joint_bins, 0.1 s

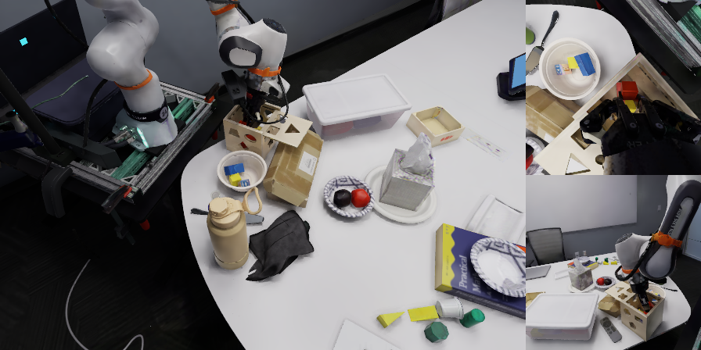R joints 13 -2 12 -160 -8 145 -13, 284 120 90, -19 -18 -96, -69 72 0, 30. Camera 662 -571 834, -26 56 -79, 91 42 0

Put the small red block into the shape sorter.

128 128 128 128 128 127 128 0
